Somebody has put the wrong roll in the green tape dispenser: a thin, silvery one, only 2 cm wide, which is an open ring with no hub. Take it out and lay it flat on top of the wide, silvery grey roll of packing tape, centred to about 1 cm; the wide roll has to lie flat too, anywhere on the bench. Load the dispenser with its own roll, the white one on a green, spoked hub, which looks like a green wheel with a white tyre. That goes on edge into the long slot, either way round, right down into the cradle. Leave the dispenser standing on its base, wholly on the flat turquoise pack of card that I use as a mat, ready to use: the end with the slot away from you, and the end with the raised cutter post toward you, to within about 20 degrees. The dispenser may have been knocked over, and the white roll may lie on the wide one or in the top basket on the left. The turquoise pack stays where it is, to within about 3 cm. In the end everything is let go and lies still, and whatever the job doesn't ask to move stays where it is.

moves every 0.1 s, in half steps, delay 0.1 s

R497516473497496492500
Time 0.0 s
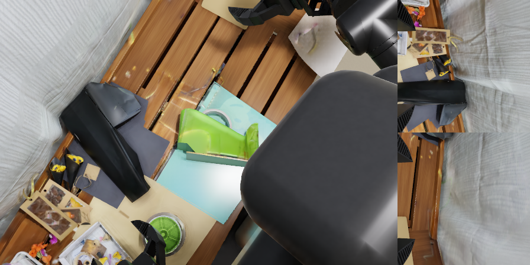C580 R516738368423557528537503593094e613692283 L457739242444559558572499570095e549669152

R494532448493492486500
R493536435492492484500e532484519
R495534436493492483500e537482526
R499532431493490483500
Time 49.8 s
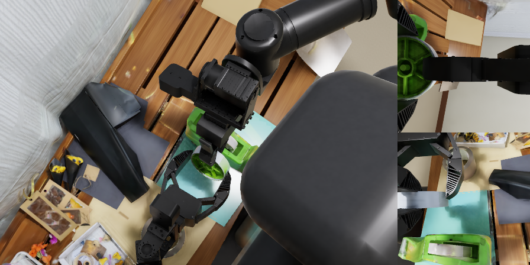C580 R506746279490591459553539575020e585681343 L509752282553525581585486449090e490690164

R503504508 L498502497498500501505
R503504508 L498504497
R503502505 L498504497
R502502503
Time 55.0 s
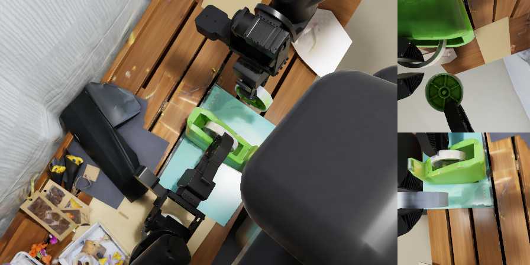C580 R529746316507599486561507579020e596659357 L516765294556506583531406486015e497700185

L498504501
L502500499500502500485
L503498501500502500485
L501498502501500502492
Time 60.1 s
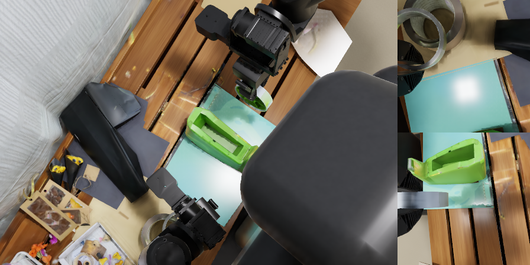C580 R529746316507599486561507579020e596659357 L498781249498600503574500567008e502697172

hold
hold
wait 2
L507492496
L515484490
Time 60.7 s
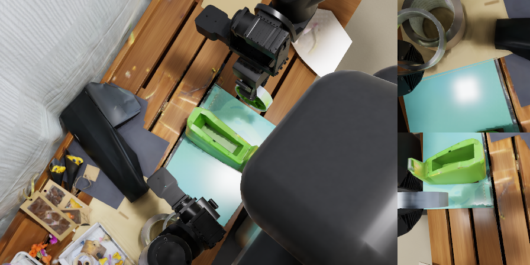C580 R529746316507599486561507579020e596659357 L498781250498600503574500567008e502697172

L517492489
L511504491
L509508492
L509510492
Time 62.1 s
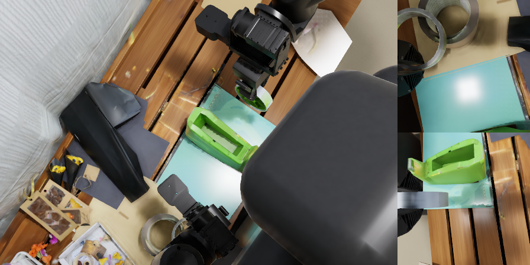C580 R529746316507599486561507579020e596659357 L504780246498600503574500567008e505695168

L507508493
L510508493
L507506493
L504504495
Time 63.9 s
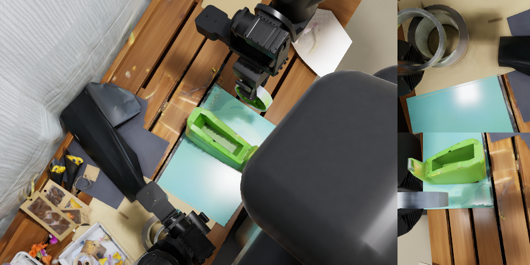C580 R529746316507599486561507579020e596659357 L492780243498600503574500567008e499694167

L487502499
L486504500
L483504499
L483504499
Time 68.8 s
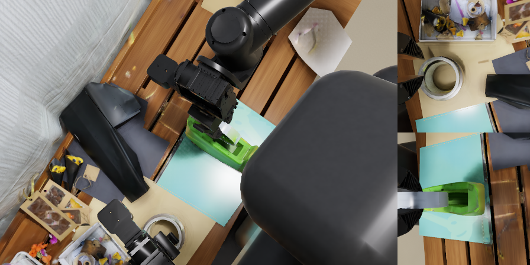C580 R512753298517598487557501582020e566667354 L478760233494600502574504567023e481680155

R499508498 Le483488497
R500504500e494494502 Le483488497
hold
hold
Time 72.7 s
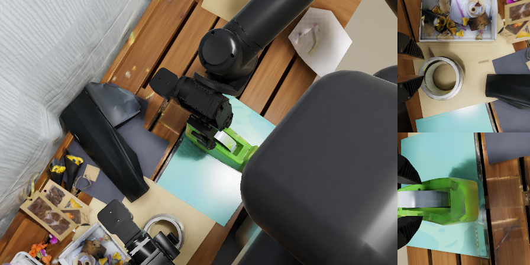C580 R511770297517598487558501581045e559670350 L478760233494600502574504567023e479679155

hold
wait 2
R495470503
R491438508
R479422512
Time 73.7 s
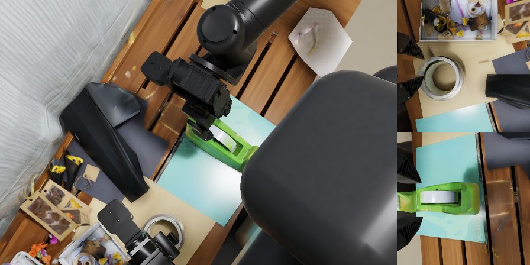C580 R509748300516598488556501583047e562662356 L478760233494600502574504567023e479679155

R492482503
hold
hold
hold
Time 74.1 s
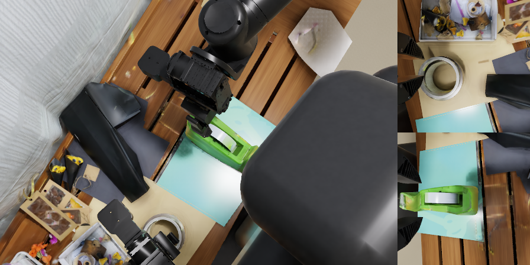C580 R508746300514598488555502584047e562660357 L478760233494600502574504567023e479679155

hold
hold
hold
hold
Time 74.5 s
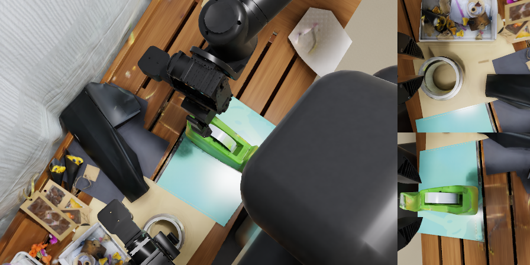C580 R508746300514598489555502584047e562660357 L478760233494600502574504567023e479679155

hold
hold
hold
hold
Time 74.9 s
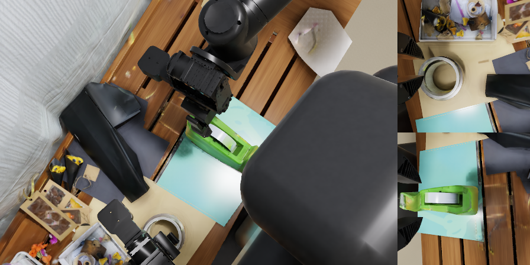C580 R508746300514598489555502584047e562660357 L478760233494600502574504567023e479679155

hold
hold
hold
hold
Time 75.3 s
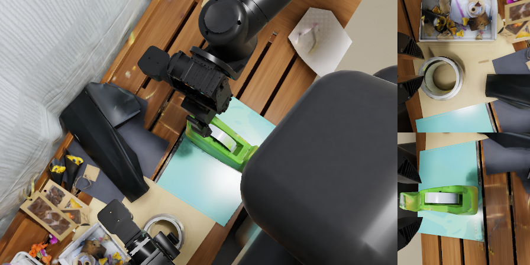C580 R508746300514598489555502584047e562660357 L478760233494600502574504567023e479679155

done
